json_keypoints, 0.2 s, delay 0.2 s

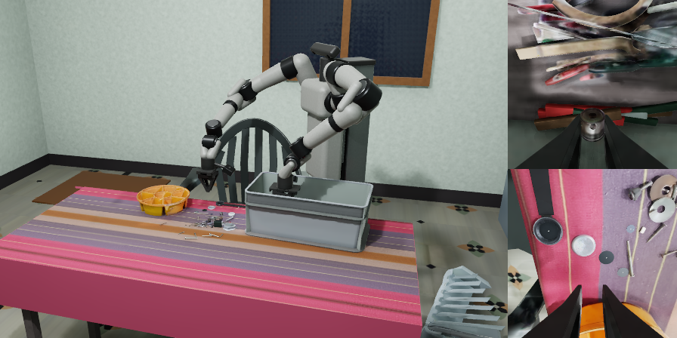R 468 -59 91, 1 0 -100, 59 81 0, 17. L 259 236 93, 0 0 -100, -78 62 0, 18. Camera 900 1706 835, -31 -89 -34, -94 33 0
{"right": {"points": [466.5, -58.5, 210.9, 457.0, -73.9, 90.8, 478.7, -43.9, 91.0]}, "left": {"points": [259.0, 235.3, 212.9, 243.9, 247.3, 92.9, 273.5, 223.8, 92.8]}}

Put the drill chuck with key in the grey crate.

{"right": {"points": [497.8, -29.9, 193.0, 490.6, -46.9, 73.0, 506.0, -12.8, 73.0]}, "left": {"points": [257.5, 233.6, 173.4, 248.9, 241.3, 53.6, 264.5, 228.7, 53.3]}}
